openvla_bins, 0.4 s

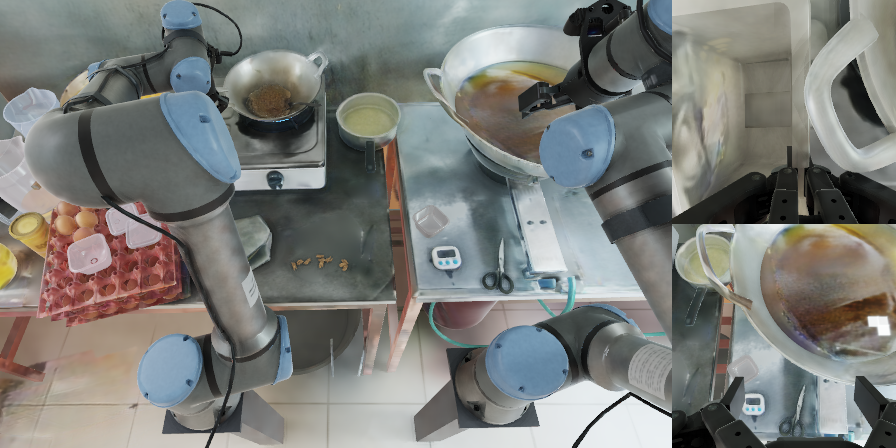R 376 -196 702, 3 7 100, 100 -4 -3, 88. L -343 -280 1078, -10 45 89, 99 8 7, 5. Camera 930, -3 -54 -84

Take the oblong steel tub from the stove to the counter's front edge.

128 128 128 128 128 128 255 121 123 116 128 128 128 1
